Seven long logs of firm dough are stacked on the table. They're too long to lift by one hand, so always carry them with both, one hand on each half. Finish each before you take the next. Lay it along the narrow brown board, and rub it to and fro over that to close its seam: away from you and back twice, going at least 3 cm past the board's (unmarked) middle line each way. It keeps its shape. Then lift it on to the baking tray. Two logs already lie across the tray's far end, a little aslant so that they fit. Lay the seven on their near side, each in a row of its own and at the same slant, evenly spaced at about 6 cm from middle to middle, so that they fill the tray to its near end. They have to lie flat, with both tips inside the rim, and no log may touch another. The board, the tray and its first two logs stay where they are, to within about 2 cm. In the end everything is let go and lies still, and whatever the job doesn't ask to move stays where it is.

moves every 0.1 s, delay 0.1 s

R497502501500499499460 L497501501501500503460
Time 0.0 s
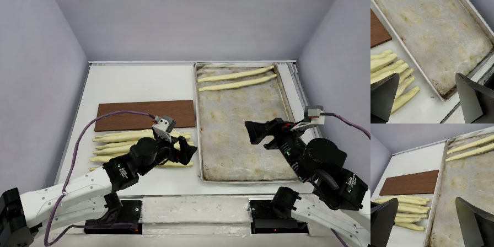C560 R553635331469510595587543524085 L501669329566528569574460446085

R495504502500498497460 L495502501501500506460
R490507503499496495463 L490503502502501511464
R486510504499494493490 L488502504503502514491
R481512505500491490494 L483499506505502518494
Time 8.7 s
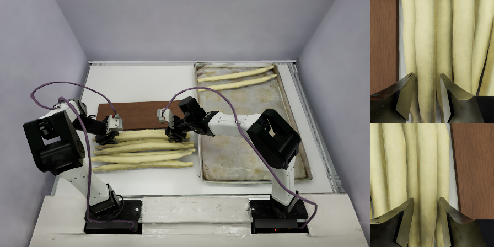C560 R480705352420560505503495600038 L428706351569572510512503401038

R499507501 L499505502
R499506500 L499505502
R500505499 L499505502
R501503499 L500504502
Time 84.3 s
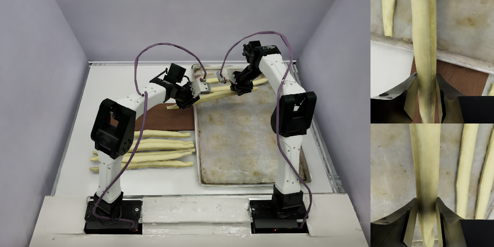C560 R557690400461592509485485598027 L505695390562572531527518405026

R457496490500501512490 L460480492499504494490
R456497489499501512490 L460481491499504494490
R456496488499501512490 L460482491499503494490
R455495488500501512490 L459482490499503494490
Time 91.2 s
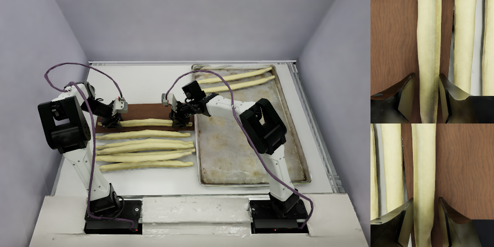C560 R484708370423563502504503600035 L429708370568573506511498401035

R490486502504499505500
R490479502504499505511
R491471502504499505511
R491462502503499505509
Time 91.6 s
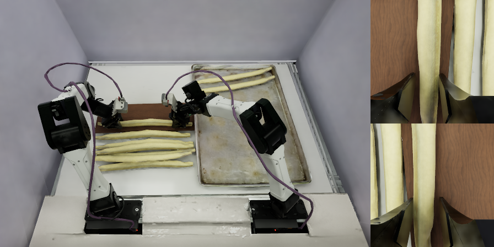C560 R484708371422563502504503600041 L429708370568573506511498401035

R491453502503499505500
R500446495503498500500
R507438490504497496500
R518441482505496490460
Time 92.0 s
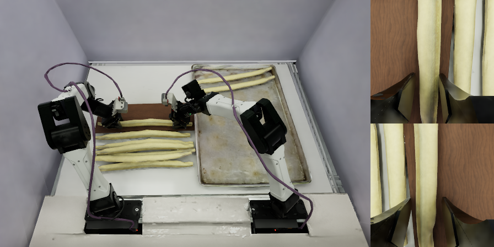C560 R486707369425566500505506600045 L429708370568573506511498401035

R525446478506495487460
R519456482506495490473
R521468478504495488500
R522474475504494486500
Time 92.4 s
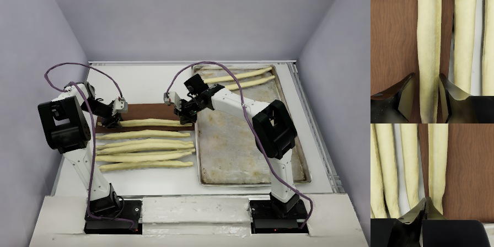C560 R494700365435576499503504600002 L429708370568573506511498401035

R516474479504495489500
R516473479505494490500
R514474482505495492500
R510476485505496495500
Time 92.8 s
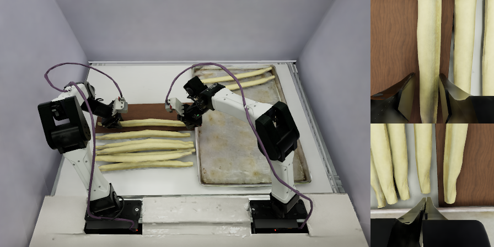C560 R502700359449586496501505600002 L429708370568573506511498401035

R508482486504496496500
R506487486504496497500
R504489488503496498500
R502488489503497499500
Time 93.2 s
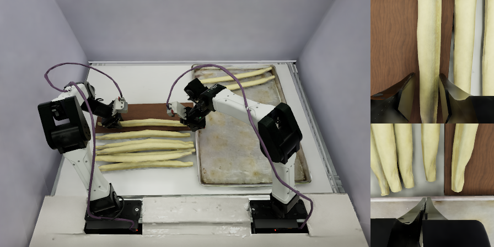C560 R507701356457590495499505600002 L429708370568573506511498401035

R498484491504497501500
R495485493504497502500
R493485494504497503500
R491486496504497504500
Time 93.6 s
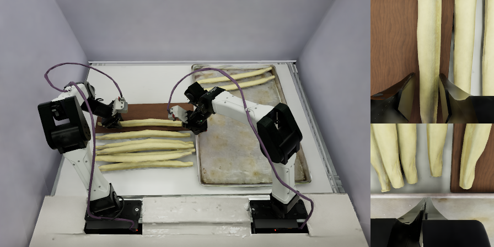C560 R509704354461592494498506600002 L429708370568573506511498401035

R491487497504498505500
R490485498505498505500
R489483499505498506500
R487480501505498506500
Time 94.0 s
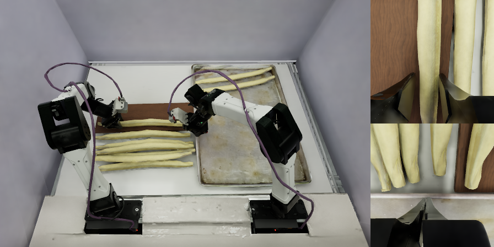C560 R510705353463592493498507600002 L429708370568573506511498401035

R486479501505498507500
R487479501505498507500
R487479501505498507500
R488480500505498506500
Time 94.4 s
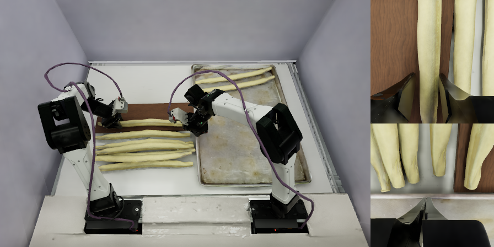C560 R510705353462592494498505600002 L429708370568573506511498401035

R490484500503498505500
R494492499501499503500
R498500499
R499503499
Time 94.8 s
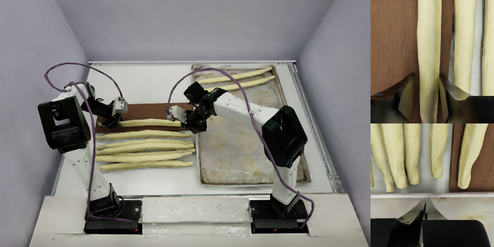C560 R507700353458591498496500600002 L429708370568573506511498401035

R499503499
R499503500
R500503500
R500503500
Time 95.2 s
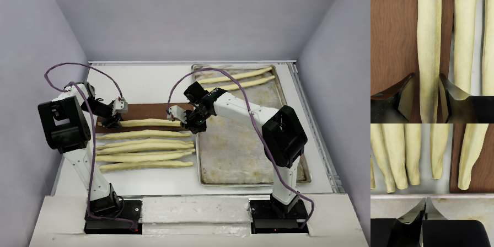C560 R507700353457590498496501600002 L429708370568573506511498401035

R501503500
R501503500
R501503501
R501503500
R498508499
R495513497500501498500
R495519497
R497526496
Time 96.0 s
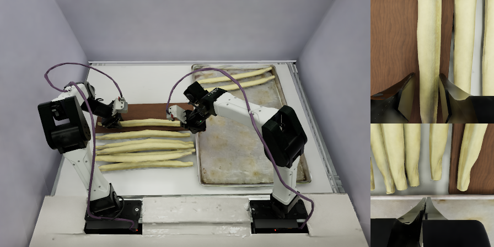C560 R506700354456590498496500600002 L429708370568573506511498401035

R500528496499501497500
R502526498499501497500
R504518502
R507512504
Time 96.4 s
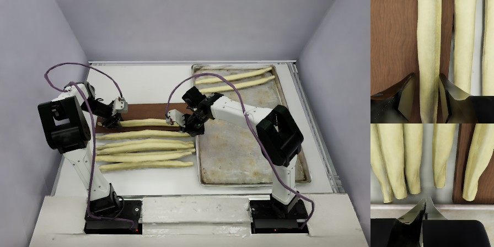C560 R505706353457590497495501600002 L429708370568573506511498401035

R509508506
R511508507
R511508507
R512507508
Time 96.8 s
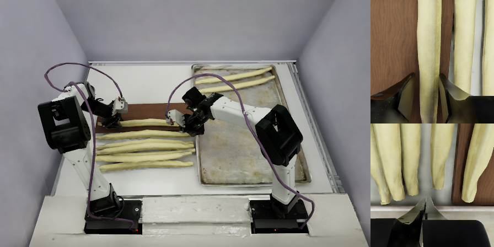C560 R506706353457590497495501600002 L429708370568573506511498401035

R512507508
R511507508
R510506506
R507505504
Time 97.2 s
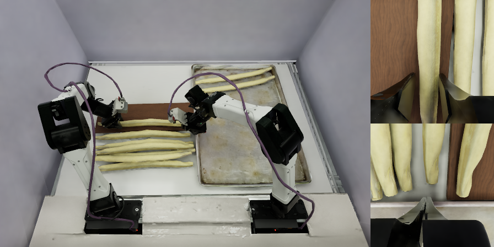C560 R508707356457590498496500600002 L429708370568573506511498401035

R505504502
R504503501
R504503501
R504503501
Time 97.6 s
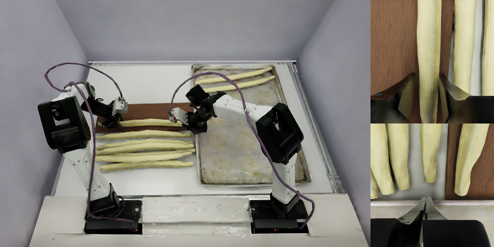C560 R509707356457590498495500600002 L429708370568573506511498401035

R504503501
R504503501
R504503501
R504503501
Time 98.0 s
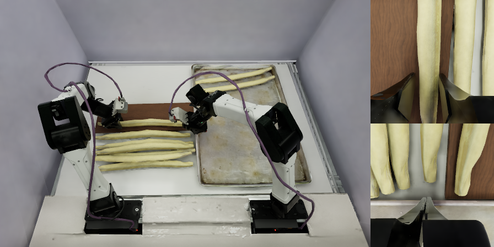C560 R509707356457590497495501600002 L429708370568573506511498401035

R503503501
R503503500
R503503500
R503503500
R503503500
R505503503
R506503505
R508502507
R509503509
R508503507
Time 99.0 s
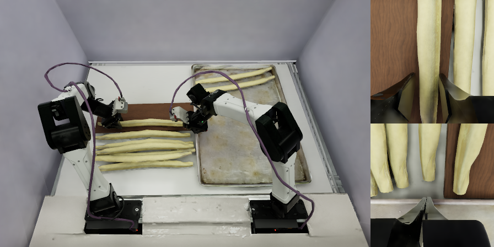C560 R510707357457590496495502600002 L429708370568573506511498401035

R507502507
R502498505
R497492503501498503500
R494489504502499504500
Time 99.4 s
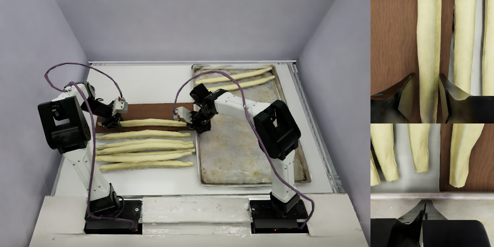C560 R514711359461592495497504600002 L429708370568573506511498401035

R492488503502499504500
R491488502502499504500
R491488502502499504500
R490488502502499504500
R491488502502499504500
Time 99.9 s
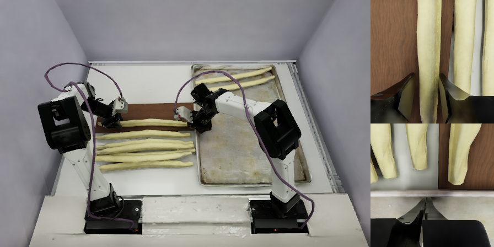C560 R515711360461592496497503600002 L429708370568573506511498401035

R492489501502499504500
R494492500501499503500
R495492499501499503500
R496493500
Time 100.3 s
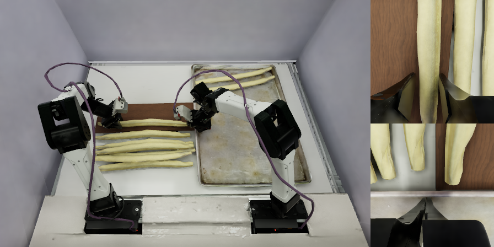C560 R514710360460592496497503600002 L429708370568573506511498401035

R497493501
R497493501
R498494501
R498494502
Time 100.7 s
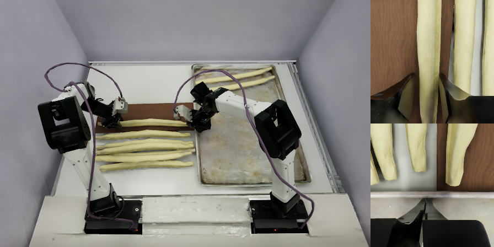C560 R513709360459591496496503600002 L429708370568573506511498401035

R499497501
hold
hold
R500502500
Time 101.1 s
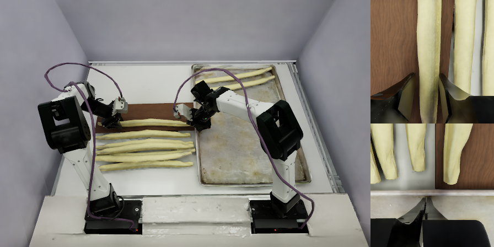C560 R513708361458591497496501600002 L429708370568573506511498401035

R500502499
R501502499
R501502499
R501502499
R501502499
R501502499
R501502499
R501499499500503499500
R501496500500506499500
R501491500500511499500
R501486501500516499500
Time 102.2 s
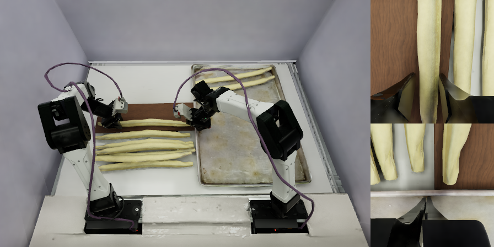C560 R513708361457590498498502600002 L429708370568573506511498401035

R501481502500521499500
R502480502500525499500
R502486501500528498500
R503492500500530498500
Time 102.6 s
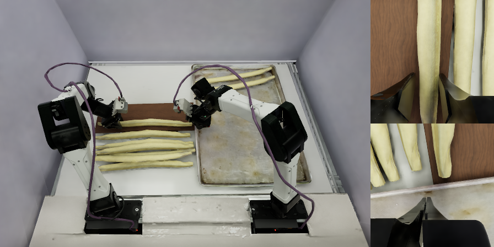C560 R512702361457590504514502599002 L429708370568573506511498401035

R503498498500531498526
R504501498500532498526
R504500500500533498519
R503498501501533498500
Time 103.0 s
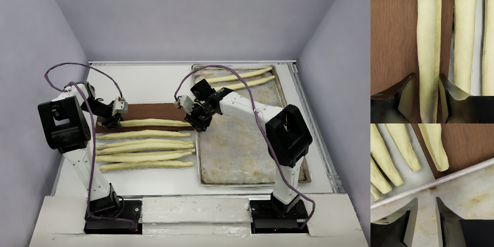C560 R513701360460591514538503593027 L429708370568573506511498401035

R503498502502533498500
R503499501502533498500
R504500500502533499500
R505501500502533499500
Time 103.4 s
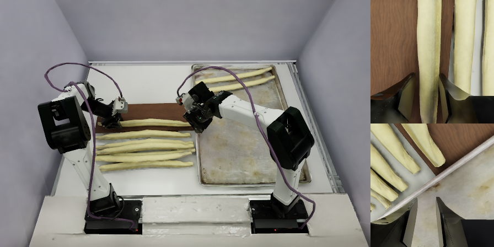C560 R512700359466591523561503580027 L429708370568573506511498401035

R506501501502533499500
R505500502503533498500
R505501502503533498500
R506501500503534498500
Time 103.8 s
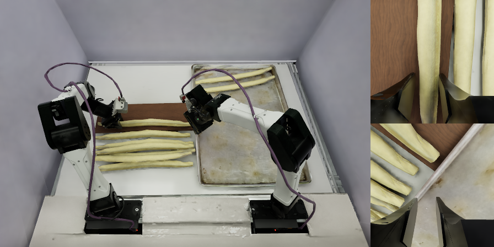C560 R512701358474592530579503561027 L429708370568573506511498401035

R507502500503534498500
R509503499503534497500
R511505499502534497500
R512506498502534496500
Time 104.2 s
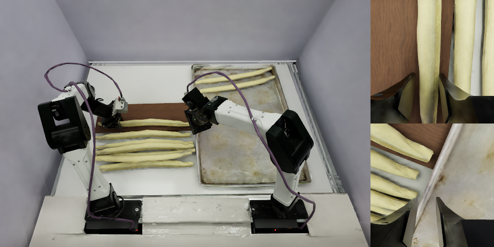C560 R511701357482591537592503538027 L429708370568573506511498401035

R512506500502531496500
R512506502502528495500
R510506503502521495500
R509505505502515495500
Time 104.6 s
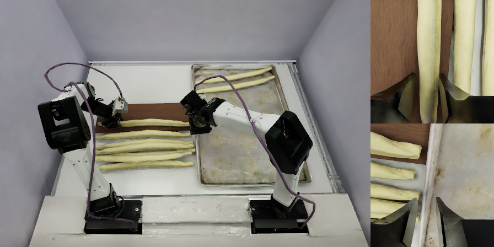C560 R512701356491591540599503515027 L429708370568573506511498401035

R507505505502510495500
R506506505502507495500
R506506505502505495500
R505506505502505495500
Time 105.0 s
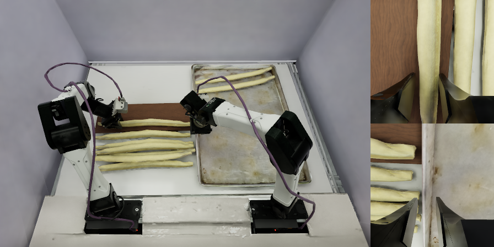C560 R513701356494591541600503508027 L429708370568573506511498401035

R505506505502504495500
R504506503501503496500
R504504501500501497500
R502501500
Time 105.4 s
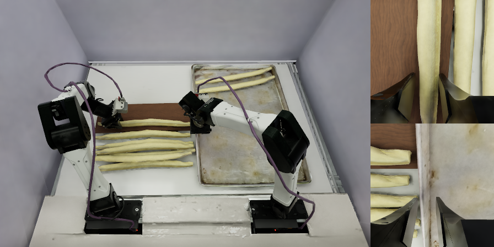C560 R514702357499591542600500504027 L429708370568573506511498401035

hold
hold
hold
hold
